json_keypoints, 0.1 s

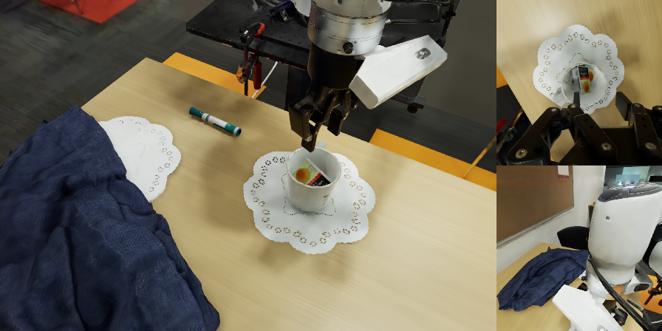R 507 192 181, 2 -1 -100, 93 -36 2, 53. Camera 942 304 619, -57 -31 -76, -48 88 0
{"arm": {"points": [504.7, 193.2, 300.8, 473.4, 205.4, 179.9, 541.6, 178.8, 181.7]}}

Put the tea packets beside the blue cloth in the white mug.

{"arm": {"points": [506.1, 187.6, 300.9, 454.5, 205.9, 181.2, 556.2, 168.9, 180.6]}}
